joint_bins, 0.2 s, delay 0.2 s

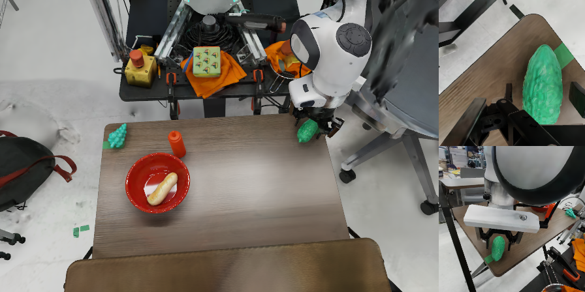R joints 35 33 -4 -127 6 159 63, 465 271 23, 0 0 -100, 60 80 0, 66. Camera 915 12 816, -45 1 -89, 1 100 1

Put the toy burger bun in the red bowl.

130 107 128 113 126 122 128 223
